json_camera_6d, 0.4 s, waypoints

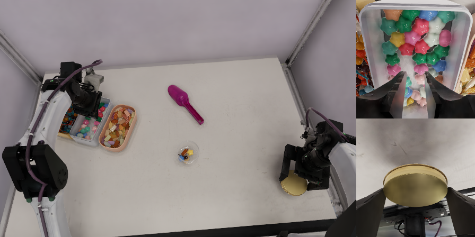R 388 208 747, 1 47 88, 93 31 -18, 84. L -336 -16 884, 6 17 98, 97 22 -9, 27. Camera 826, -2 -46 -89
{"right": {"position": [0.388, 0.208, 0.747], "rotation": [0.356, -0.828, 0.434, 0.935, 0.308, -0.179], "gripper": 0.084}, "left": {"position": [-0.336, -0.016, 0.884], "rotation": [0.233, -0.961, 0.149, 0.971, 0.221, -0.094], "gripper": 0.027}}

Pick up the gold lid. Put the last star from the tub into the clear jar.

{"right": {"position": [0.388, 0.208, 0.747], "rotation": [0.356, -0.827, 0.435, 0.934, 0.307, -0.181], "gripper": 0.043}, "left": {"position": [-0.336, -0.009, 0.905], "rotation": [0.252, -0.960, 0.120, 0.961, 0.233, -0.150], "gripper": 0.026}}
